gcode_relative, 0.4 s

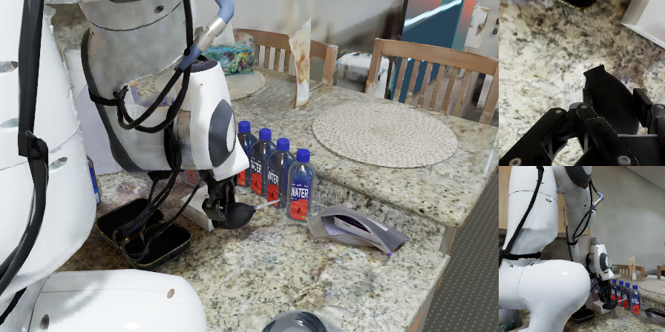R 454 182 109, 21 2 -98, 92 33 20, 45. Camera -96 -276 659, 69 50 -52, 59 -81 0

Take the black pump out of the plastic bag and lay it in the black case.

G91 G1 X-31.6 Y41.2 Z0.6 A-1.5 B3.7 C9.9 S5.2
